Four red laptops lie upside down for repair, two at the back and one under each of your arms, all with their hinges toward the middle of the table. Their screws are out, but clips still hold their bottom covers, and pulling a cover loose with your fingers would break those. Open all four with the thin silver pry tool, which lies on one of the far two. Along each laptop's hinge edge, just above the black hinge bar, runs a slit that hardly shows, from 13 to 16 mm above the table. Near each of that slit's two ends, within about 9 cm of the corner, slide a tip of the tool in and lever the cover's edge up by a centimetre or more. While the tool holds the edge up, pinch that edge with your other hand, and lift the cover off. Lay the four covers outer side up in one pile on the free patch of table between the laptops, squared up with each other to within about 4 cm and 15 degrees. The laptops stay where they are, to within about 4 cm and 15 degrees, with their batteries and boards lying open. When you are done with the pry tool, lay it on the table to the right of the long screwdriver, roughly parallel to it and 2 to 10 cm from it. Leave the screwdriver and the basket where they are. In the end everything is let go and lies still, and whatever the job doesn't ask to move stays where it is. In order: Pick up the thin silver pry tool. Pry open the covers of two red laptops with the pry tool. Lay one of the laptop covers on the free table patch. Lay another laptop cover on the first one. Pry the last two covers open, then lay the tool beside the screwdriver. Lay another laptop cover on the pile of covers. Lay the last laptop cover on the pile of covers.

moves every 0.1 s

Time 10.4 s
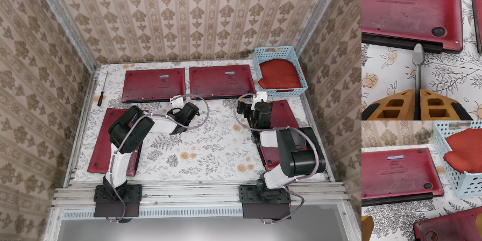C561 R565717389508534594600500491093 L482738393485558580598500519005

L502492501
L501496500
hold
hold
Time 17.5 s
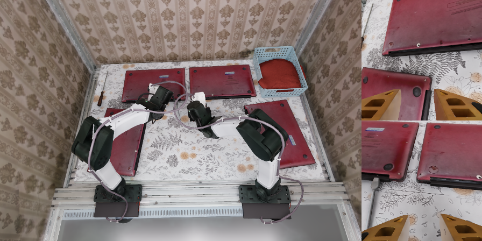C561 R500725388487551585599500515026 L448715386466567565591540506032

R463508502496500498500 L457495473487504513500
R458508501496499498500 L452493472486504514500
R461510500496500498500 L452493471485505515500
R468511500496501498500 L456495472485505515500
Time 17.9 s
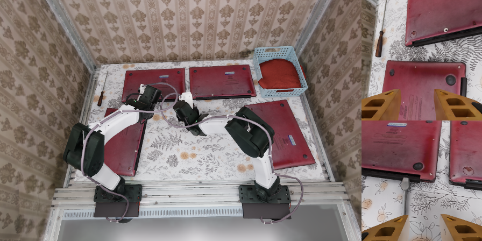C561 R485726389483553583598502520026 L434712382458569559586552501032

R477514500496501497500 L456496471485506516500
R483515500497502497500 L455496471485506516500
R486514500497502497500 L456495471485505516500
R491512500498502498500 L455493472486505516500
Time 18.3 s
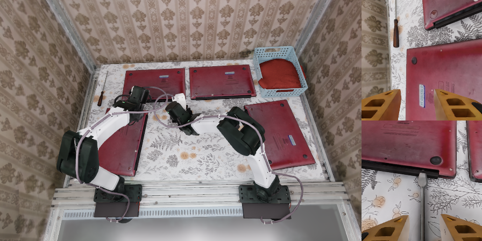C561 R479730388482557580598501521026 L421711377451569553578562491032

R495510500499502498500 L455493472485505517500
R498509500 L455493472486505517500
R498507501 L457492473486505516500
R498504501 L461492474487505515500
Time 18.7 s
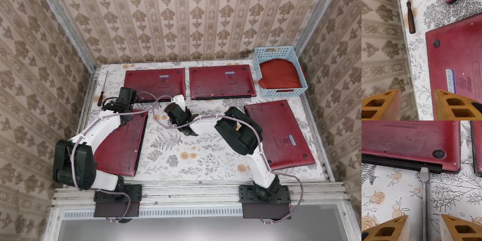C561 R479733388483558580598500521026 L407708372443568547568571481032

R498501502 L465492477488504514500
R498499502 L471493480490504512500
R498499502 L481494484493503509500
R498500502 L485494485495503507500
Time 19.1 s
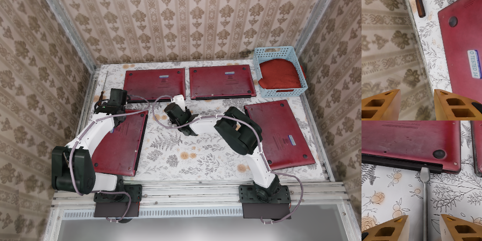C561 R478733388483558580598500521026 L399707368438566542561575473032

R498500501 L486493487496502506500
L485493487497501506500
L487493488498501505500
R502501500 L489494489499501505500
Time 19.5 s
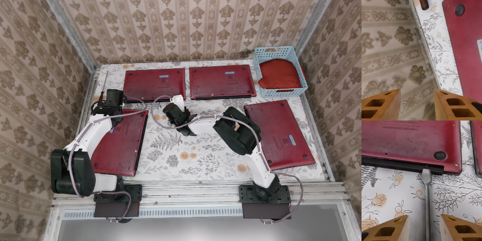C561 R478733388484557581598500519026 L395706367436565541556576467032

L489494489499500504500
L488494490499500504500
L490494490500500504500
L493494491
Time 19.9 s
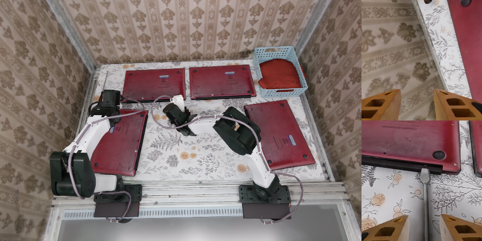C561 R478733388485557581598500519026 L393705366434564540554577465032

L496495492
L497495493
L497496493
L497496492
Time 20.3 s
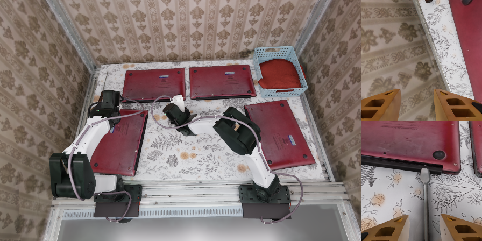C561 R478733388485557581598500519026 L392704365434563540553578465032

L498497494
L498498496
L499500498
L500501498
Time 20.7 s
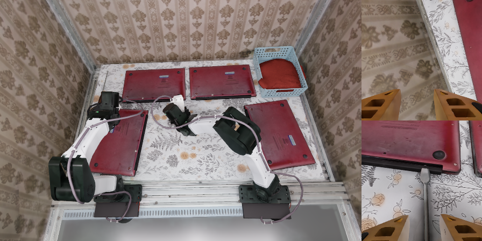C561 R478733388485557581598500519026 L392704364433562541552578466032

hold
hold
R500505504
R500509507
R499515512
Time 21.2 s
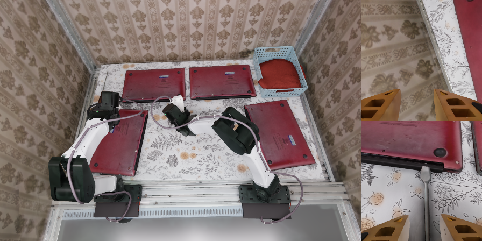C561 R478734389485558580598499519026 L392704364433562541552578466032

R498518515
R498516517
R499513517502499503500
R497508514502498504500
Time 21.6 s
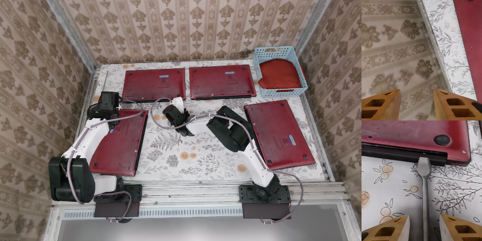C561 R477741391487559580598498518026 L392704364433562541552578466032

R497508510502498503500
R498507506501498502500
R500507504
R501507502
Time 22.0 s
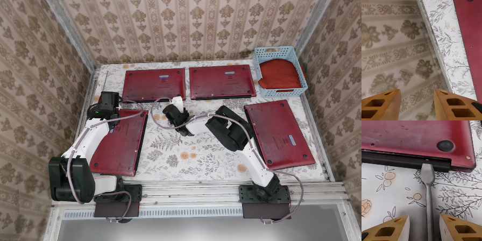C561 R476742393486557581598500518026 L392704364433562541552578466032

R502507502
R502507502
R502507501
R502507500
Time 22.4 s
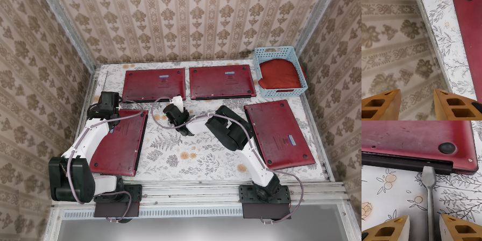C561 R476742394484556581598501519026 L392704364433562541552578466032

R503507499
R503507498498499499474
R503507497498499499474
R503507496498500498490
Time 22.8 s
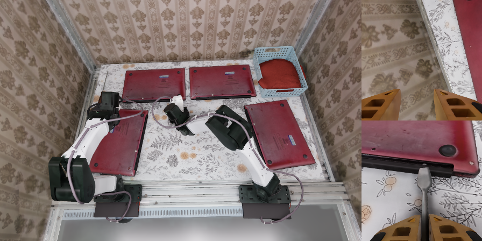C561 R476742395483556581598501520005 L392704364433562540552578466032

R503507495498500498495
R503507496498500498495
R503507496498500498495
R503506496
R503506496
R504504493
R504501490
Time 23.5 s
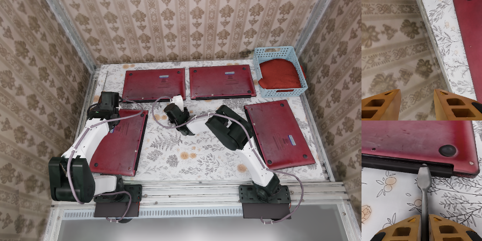C561 R476742395483555582598501520005 L392704364433562540552578466032

R504493486
R504484482498499498495
R502472476497495497495
R495460470498491498495
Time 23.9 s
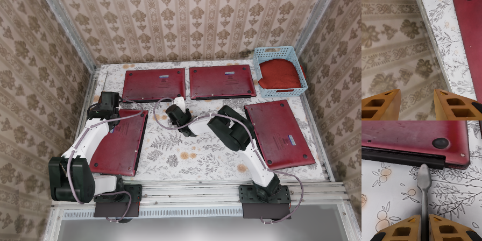C561 R479741391484558580598499521005 L392704364433562540552578466032

R484455464499485499495
R474452460501480501495
R473451473504483504495
R469451474505482506495
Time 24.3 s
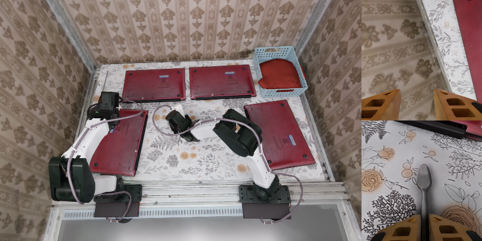C561 R478740377476566571593495537005 L392704364433562540552578466032

R467453473506480507495
R470454477506483508495
R466453474507481509495
R463451472507479510495
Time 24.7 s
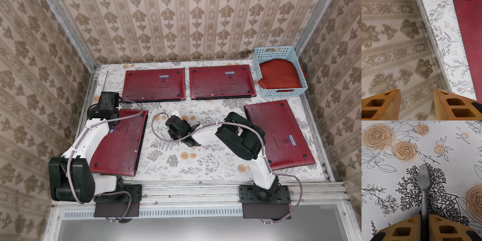C561 R476741367466570563585494552005 L392704364433562540552578466032

R466450478508482511495
R462450475507480512495
R460449472507479512495
R463449478507482513495
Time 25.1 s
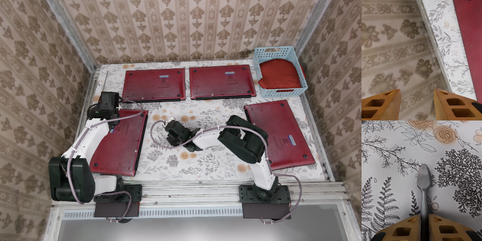C561 R473741357457573553574495567005 L392704364433562540552578466032

R461450473507480513495
R460450470507479513495
R464450476507482513495
R461450471506480513495
